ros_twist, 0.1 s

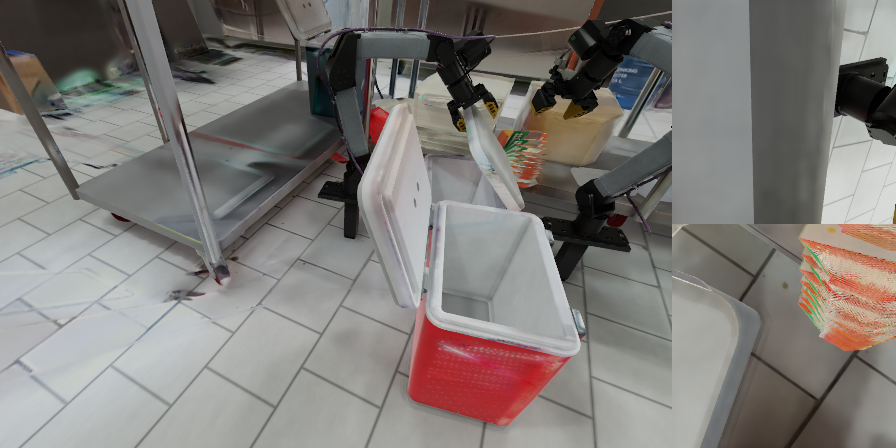R 183 -189 430, 35 29 -89, 40 -90 -13, 93. L 105 1 412, 4 -64 -77, 9 -76 64, 60. Camera -887 128 776, 75 22 -62, 28 -96 1

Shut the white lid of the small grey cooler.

right_twist: {linear: {x: -0.042, y: -0.012, z: -0.061}, angular: {x: 0.21, y: 0.22, z: -0.05}}
right_gripper: {position: 0.093}
left_twist: {linear: {x: -0.003, y: 0.117, z: -0.074}, angular: {x: -0.31, y: 0.00, z: -0.04}}
left_gripper: {position: 0.060}
